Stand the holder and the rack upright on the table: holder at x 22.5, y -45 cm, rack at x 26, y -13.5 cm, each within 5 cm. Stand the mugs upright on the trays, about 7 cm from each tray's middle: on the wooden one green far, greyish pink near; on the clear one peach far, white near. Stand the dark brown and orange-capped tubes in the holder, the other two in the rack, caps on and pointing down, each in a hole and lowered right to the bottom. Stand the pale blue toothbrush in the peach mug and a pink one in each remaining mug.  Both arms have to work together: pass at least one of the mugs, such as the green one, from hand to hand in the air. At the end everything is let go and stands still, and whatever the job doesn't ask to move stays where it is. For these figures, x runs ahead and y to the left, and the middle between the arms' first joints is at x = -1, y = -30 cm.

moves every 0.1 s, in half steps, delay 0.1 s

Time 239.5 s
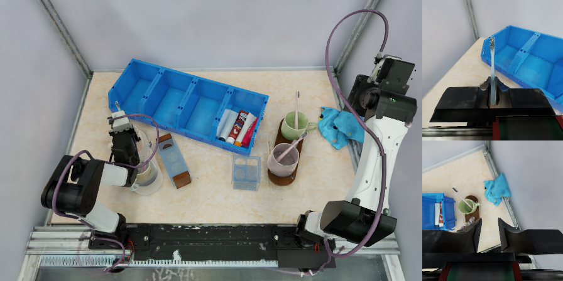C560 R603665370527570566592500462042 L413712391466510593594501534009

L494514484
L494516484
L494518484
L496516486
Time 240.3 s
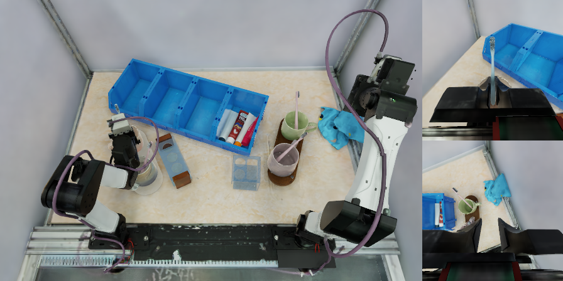C560 R603665370527570566592500462042 L413714389465511593594501535009

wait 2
R476510505498500501500 L500500500499500502514
R449522510496502501500 L500500500499500502513
R427532516493502502500 L503490488499500502512
R421534514493506502500 L509480478
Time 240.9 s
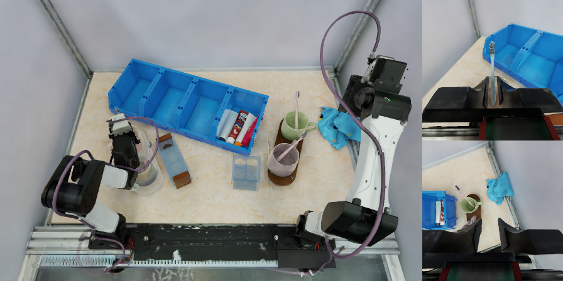C560 R597668372524572565594500465042 L413714389464511593593501536020

R432526513498512501500 L512472466
R436526512498516501500 L512462466498502499500
R435528514498518501500 L510466465
R436530519498518501500 L508480467489502501500
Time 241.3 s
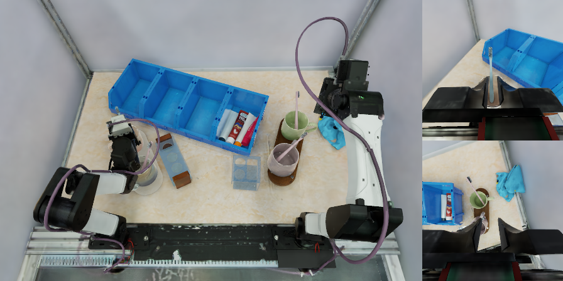C560 R583673374521575563595500468042 L415708385466508594594500534021

R436536521496518501500 L511492470485504502500
R436540521494518500500 L509498476482506503500
R436538519494516498500 L510498480480508503500
R434536518494516498500 L512494487482510503506
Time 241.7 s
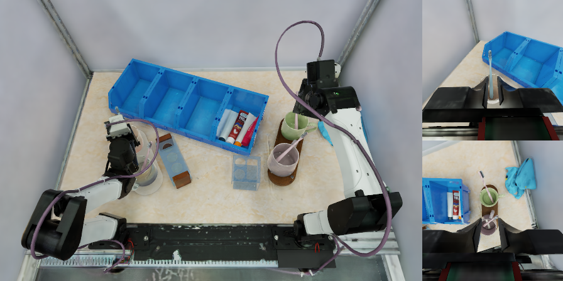C560 R569678377521577560594501467042 L417703381468509594595500533021

R435534516496516499500 L517484492483512501506
R435532516496516499500 L521474498485516500505
R434528518496516499500 L527468500486518498505
R434524520498516499500 L528466498486520498500
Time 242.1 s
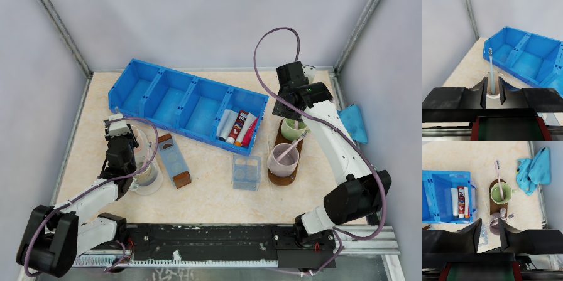C560 R556686380521580556594500466042 L417702379470515594595503530027

R436518521498516499500 L528468498484520497500
R434516518498516499500 L528468496484522497500
R434516518498516499500 L529468494482522497500
R434518518498514499500 L529466492482524497500
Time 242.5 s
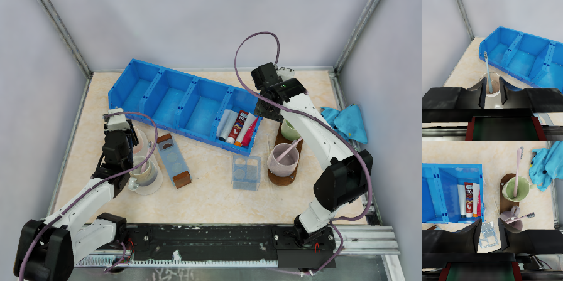C560 R543692383520583553593500464042 L420697379477520595597503523030

R437526517496514499500 L530462490482524499509
R439530516497512497500 L529460488482524499509
R442530514497512497500 L525460486482524499506
R446540513497512497500 L525460485480524498506
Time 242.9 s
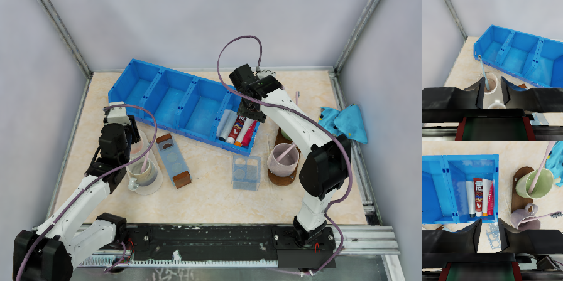C560 R530698386519585549593501462042 L424692379486526595599504513038

R452546513497512497500 L526458483480526498505
R456552514499512496500 L526456481480526498500
R473532513501510496500 L531450478475532499505
R485508514507508498500 L536444475470536502505
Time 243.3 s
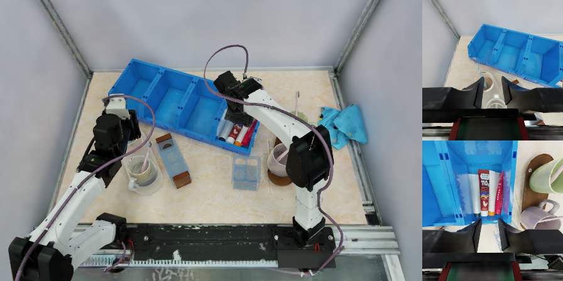C560 R521708386520587544592498461042 L428685378496534594600502503044

R500484515509508498500 L542442471467542505500
R506476516511506499500 L547450468462546508500
R507476512509506496500 L549464460459548511500
R507478512509506496500 L548470458457550512500
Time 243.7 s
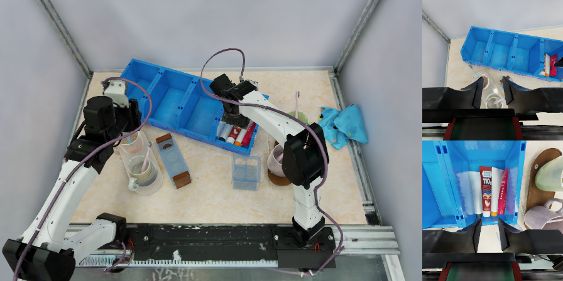C560 R519711387520588544592499460042 L434673377512543590599502486048

R507480510507506496500 L533486460466538509500
R509486505503504497500 L531488457468538509500
R509494498 L529490457471536508500
R506502493 L530478463474534509500
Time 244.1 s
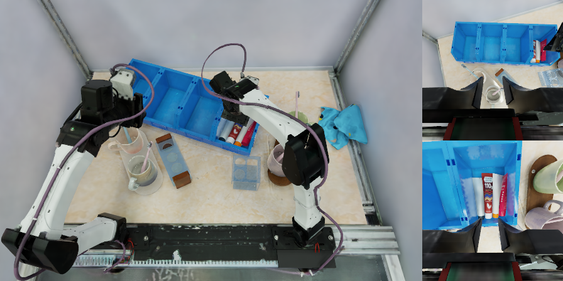C560 R519708389522585547591500458042 L439669375524556579595502470048

R506504493 L524480469482528505500
R504504495 L520486466484526506500
R501504496 L518488466484524504500
L519482470486522504500
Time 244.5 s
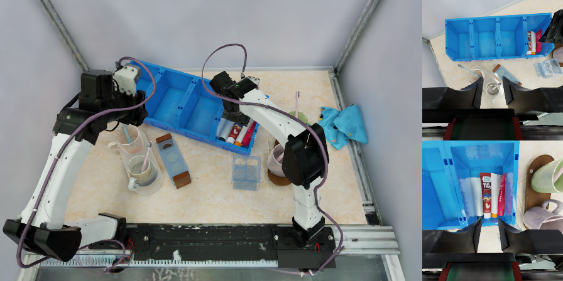C560 R520708388523586546590499457042 L442667373529563572592502461048

L521478473487522502500
L521480473487522502500
L521482473487522502500
L519484472489520501500
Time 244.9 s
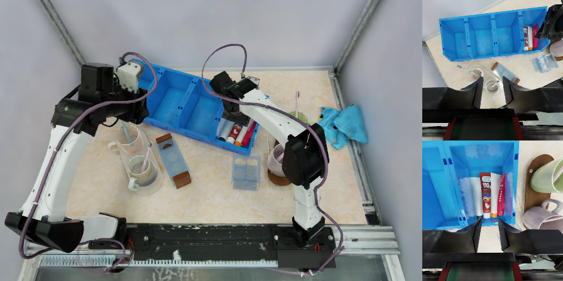C560 R520708388523586546590499457042 L443664373532567567590501456048

L514488473491518502500
L512490474494514500500
L509492478496512499500
L510490480496512499500
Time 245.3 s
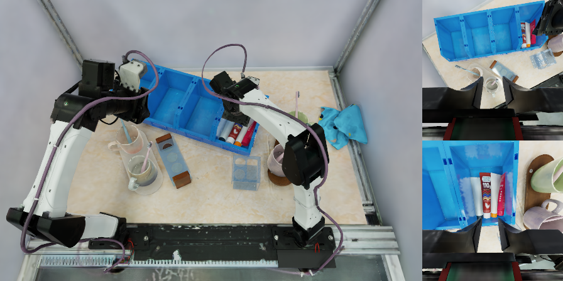C560 R520708388523586546590499457042 L445664372534569564588501452048

L509490482499510498500
L507490483499510498500
L506490485499508498500
L505490489501506498500
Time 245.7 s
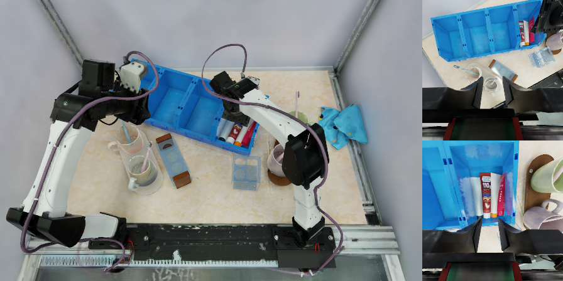C560 R520708388523586546590499457042 L445664370536570562587500450048

L502492494
L501498498
hold
hold
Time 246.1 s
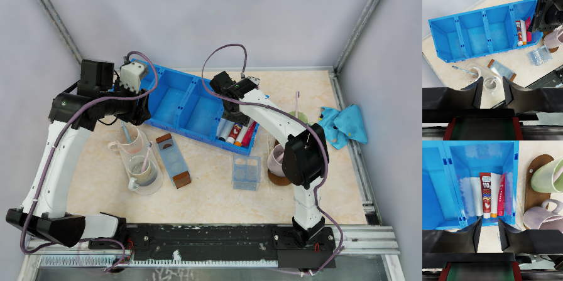C560 R520708388523586546590499457042 L446663369538570561585499448048

hold
R497524503495498503496
R494544507491498504500
R489568509486498506494
R488580511483496508500
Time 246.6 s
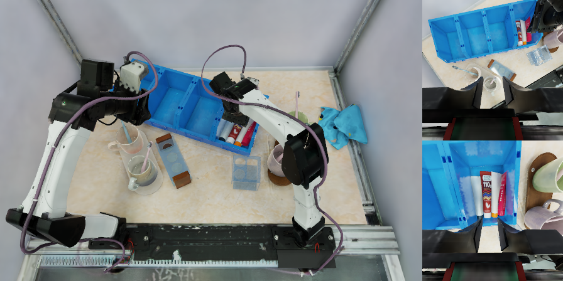C560 R519710388522587545591499458039 L446663369538570561585499448048

R491576510485498508500
R493550508490496507500
R491536510493496508500
R491530510494496507500
